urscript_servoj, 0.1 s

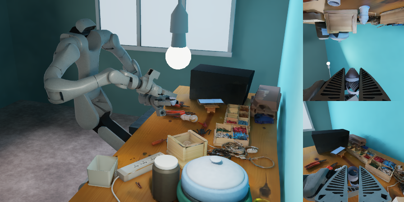R joints -61 -65 -29 -133 69 -37 3, 524 21 248, 51 75 -41, 82 -57 -1, 32. L joints 74 50 60 -95 143 45 -5, 533 11 200, 73 -64 25, 66 75 0, 41. Camera 1074 -1590 828, -36 87 -34, 92 39 0
servoj([-1.0730, -1.1380, -0.5099, -2.3260, 1.2123, -0.6390, 0.0606]) # right
rq_move(187) # right
servoj([1.2919, 0.8728, 1.0417, -1.6556, 2.5037, 0.7805, -0.0858]) # left
rq_move(169) # left

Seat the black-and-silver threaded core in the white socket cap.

servoj([-1.0901, -1.1467, -0.5281, -2.3051, 1.1771, -0.6282, 0.0658]) # right
rq_move(200) # right
servoj([1.2931, 0.8678, 1.0401, -1.6444, 2.5049, 0.7909, -0.0849]) # left
rq_move(199) # left
